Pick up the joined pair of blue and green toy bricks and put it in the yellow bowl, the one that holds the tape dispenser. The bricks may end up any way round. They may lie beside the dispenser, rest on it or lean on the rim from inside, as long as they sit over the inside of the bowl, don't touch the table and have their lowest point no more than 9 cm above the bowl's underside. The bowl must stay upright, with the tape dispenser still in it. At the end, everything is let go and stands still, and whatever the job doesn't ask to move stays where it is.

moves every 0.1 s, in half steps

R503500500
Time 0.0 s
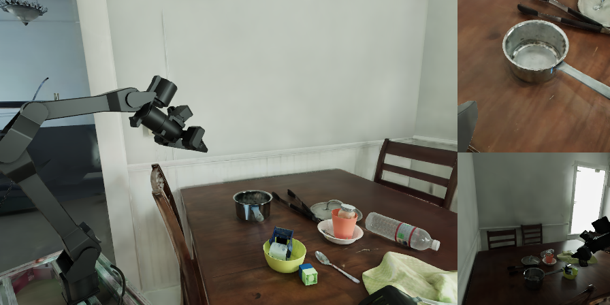C512 R474537442555562556572498431086

R513504501496498499500
R528508502489496498500
R541510503483492495500
R554516501477490495500
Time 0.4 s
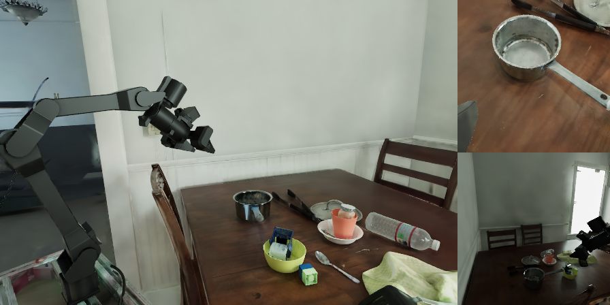C512 R481539443554565553574491434086

R568524497474488495500
R579530494473486497500
R589536487472484495500
R597544481470480497500
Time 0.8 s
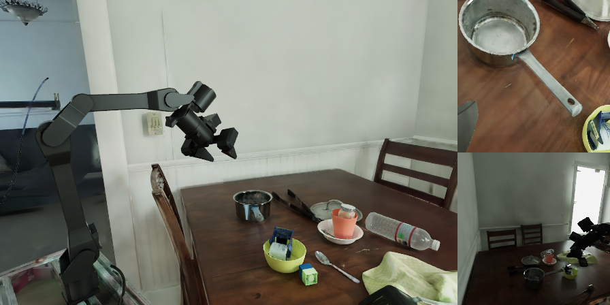C512 R497546441551574545581478445086

R601554473470478500500
R603562465472476501500
R604570455472476501500
R605576445473474502500
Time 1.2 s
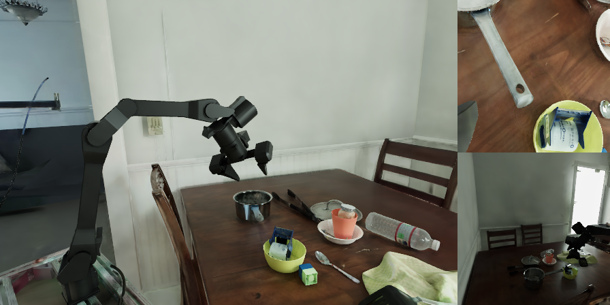C512 R518560434542582538589470465086

R601584435477474504500
R592586430482474505500
R582588423483474503500
R573588421486476503500
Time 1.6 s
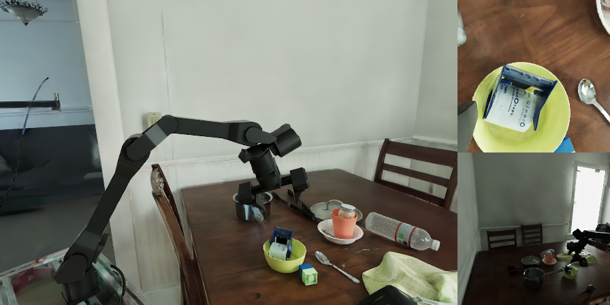C512 R535578419533588534594471485086

R562586421490478505500
R551580424493478505500
R540572431494480503500
R530564438496484502500
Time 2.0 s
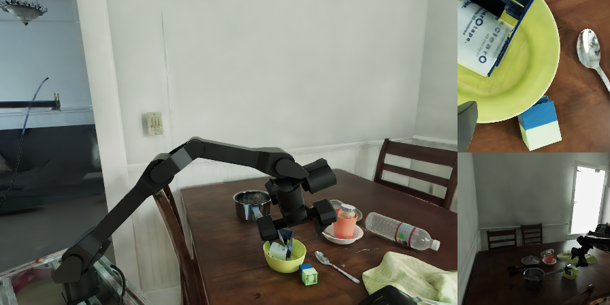C512 R544595404525590535596473500086

R522552450497488500500
R516536465500490500500
R508522480499494501500
R504506493
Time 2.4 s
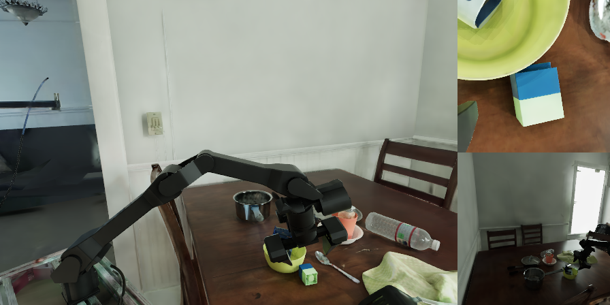C512 R547602398522591536596474506086

hold
hold
hold
hold
R503510500499498499495
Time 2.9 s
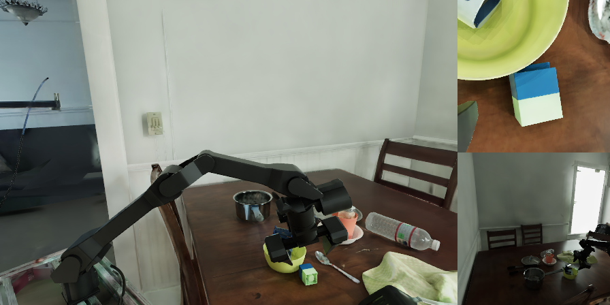C512 R547602398522591535596474506085

R501524501496494502495
R502530504493494502490
R503530503493494502490
R503530503493494502490
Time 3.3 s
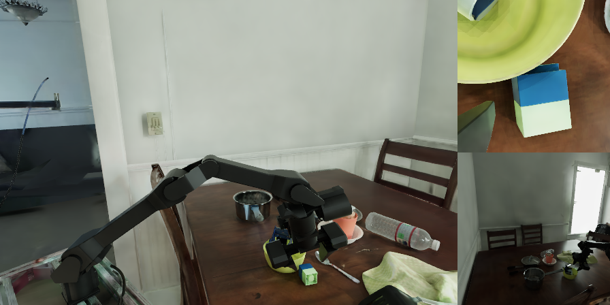C512 R547607399520592533596475511067

R503530503494494500496
R501528501494494500494
R501522501
R501512501
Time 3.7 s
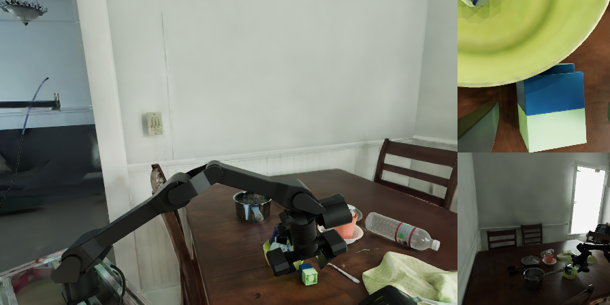C512 R547612399519593531596476514062

R500504500500500500490
R500502500500500500495
R499502501500500500490
R500500500500500500490
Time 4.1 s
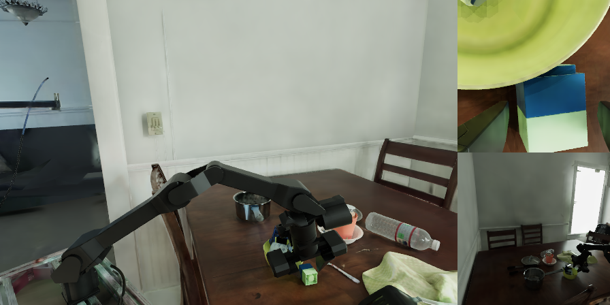C512 R547613399519593531596476514050

R500500500500500500490
R500498500500500500490
R499502499499500501490
R500500500500500500490
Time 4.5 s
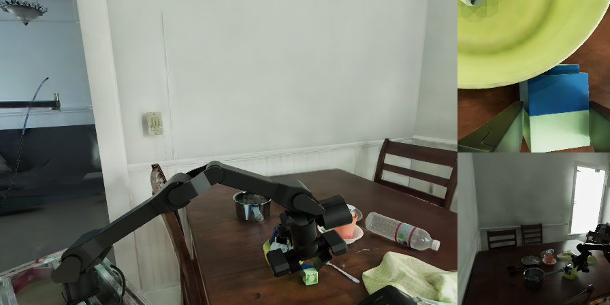C512 R547613399519593530596476514033

R500500500500500500495
R500502500500500500495
R503490494500500497490
R502480486501500496495
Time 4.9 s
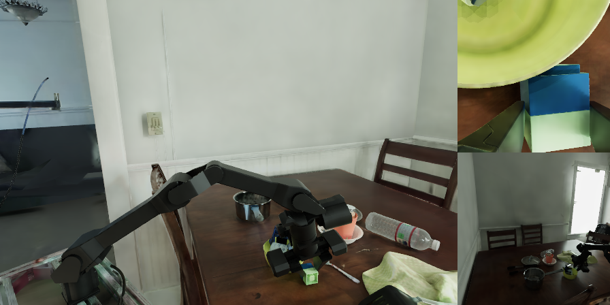C512 R547612398519593530596476514032

R502476483501500493495
R502472489501500493495
R501470496501500496505
R500468500501500496500
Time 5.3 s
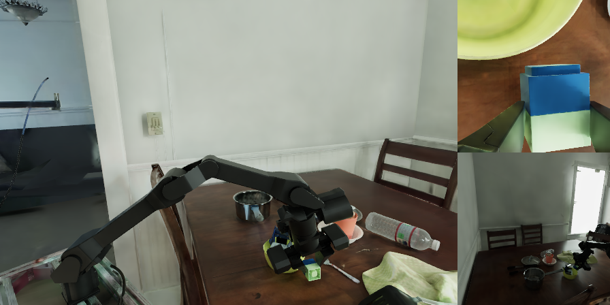C512 R548607396523592531595472514032

R500468497
R500470497500500497500
R500480497
R497480500500500497500
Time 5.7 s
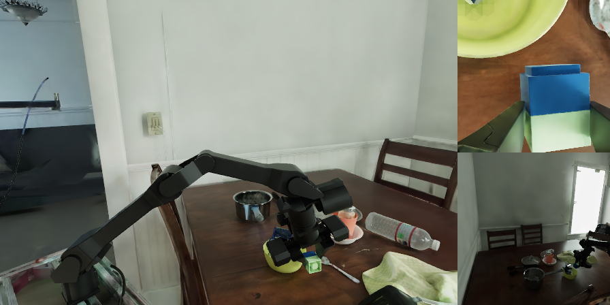C512 R548602396524592531594470514032

R497472506501500496500
R497468506501498496500
R499468507500500494500
R497470506
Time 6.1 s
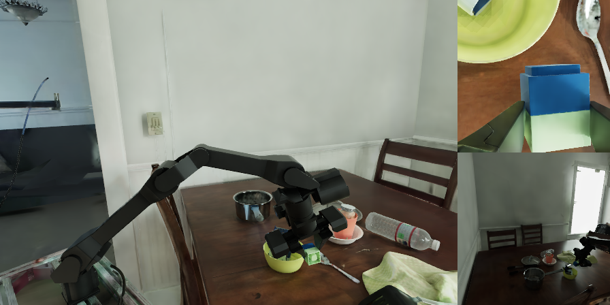C512 R548596397527591532593467514032

R497480506
R500490503
hold
hold
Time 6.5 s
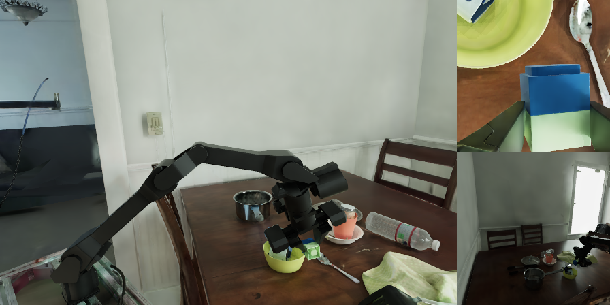C512 R547594398528591532593467514032

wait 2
R497500500
R490498507499510504500
R482500516498520511500
R474498522495530514500
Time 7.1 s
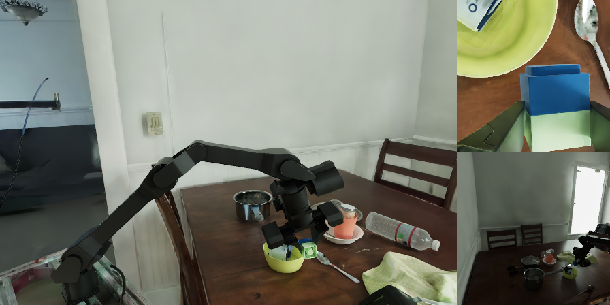C512 R545594399526593527596472506032

R467496524494536516500
R464494524491542516500
R460492523489546515500
R457492523489546512500
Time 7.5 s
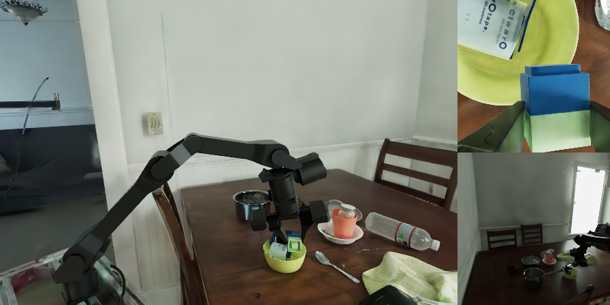C512 R538593404522597513596481480032

R460492520489544509500
R464490518489540506500
R469490513489536503500
R476492508490526502500
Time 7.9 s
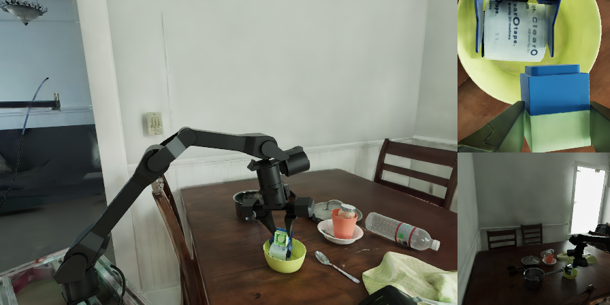C512 R532591408520598501589482459032

R485494505496516502500
R493498502499506501500
hold
hold
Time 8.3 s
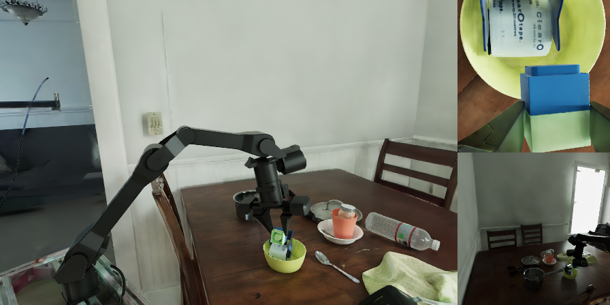C512 R531590408519598497586482453032

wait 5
R500512500
R500524500500502500500
R499530501
R500530503500504500500
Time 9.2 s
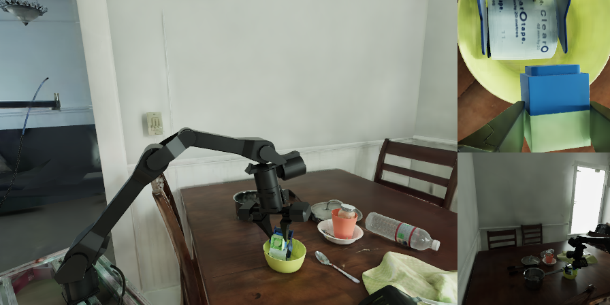C512 R530595408519598497586482452032

R500530503
R500528503501504501500
R500518500
R500512500
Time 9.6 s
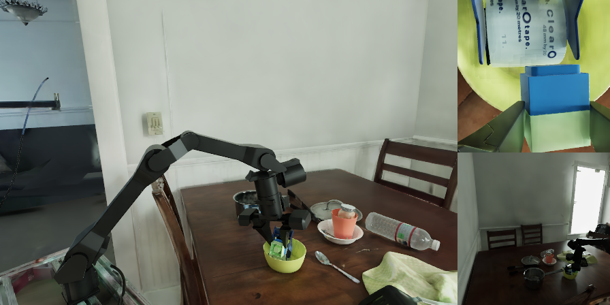C512 R530599409518598497585483450032

R499510501
R499510501
R499506501
R500502500500500500514
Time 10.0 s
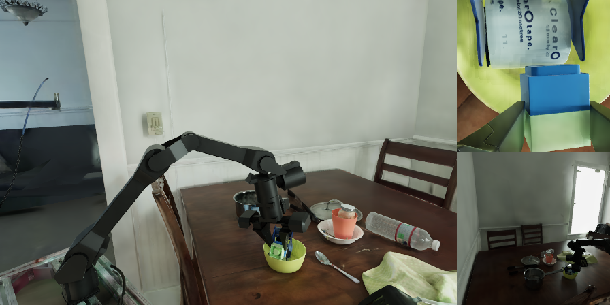C512 R530601408518598497585483450034

R500500500500500500511
R500500500500500500506
hold
hold
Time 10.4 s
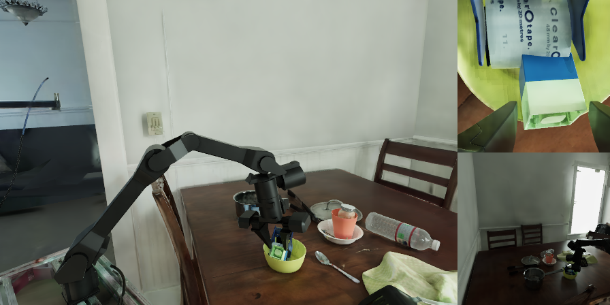C512 R530601408518598497585483450040

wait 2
R500488500
R500476500
R500468500
R499468499
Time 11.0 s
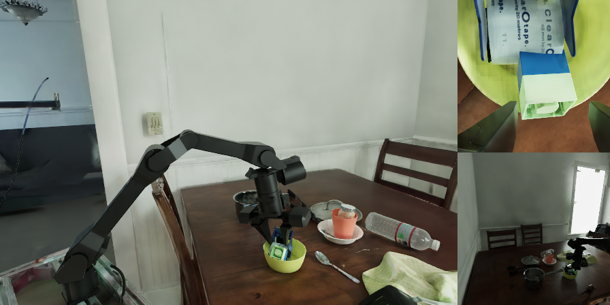C512 R530597409518598496585483450040

R499468499
R499472501
R494472500500498500540
R490470499500498500540
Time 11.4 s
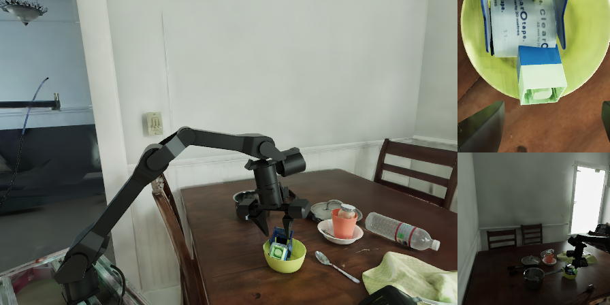C512 R530591408518598496585483450066

R489470498500500500530
R490470499501500499509
R490472499
R489472498
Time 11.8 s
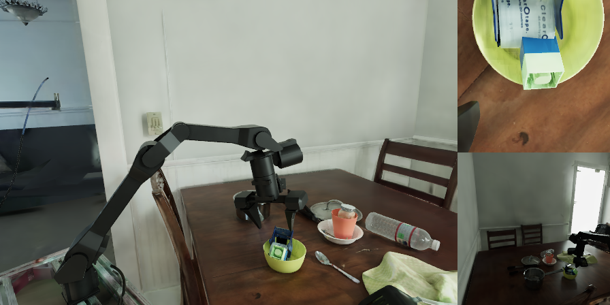C512 R528585408518598497585483450084

R490476499
R496486499
R500494500
hold
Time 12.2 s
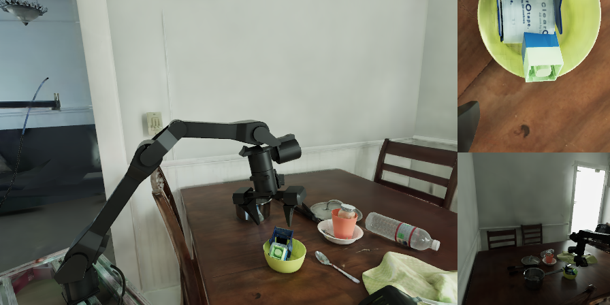C512 R527583408518598497585482450084

hold
hold
hold
hold
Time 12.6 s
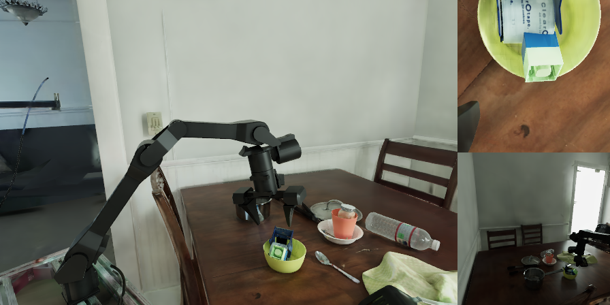C512 R527583408519598497585482450084

hold
hold
hold
hold
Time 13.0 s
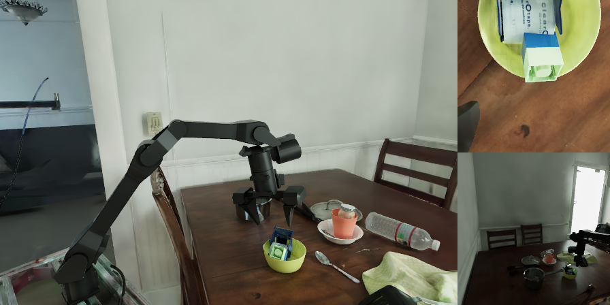C512 R527583408518598497585483450084

hold
hold
hold
hold
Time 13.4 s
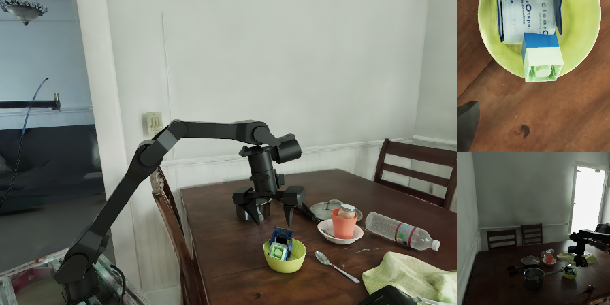C512 R527583408518598497585483450084

done
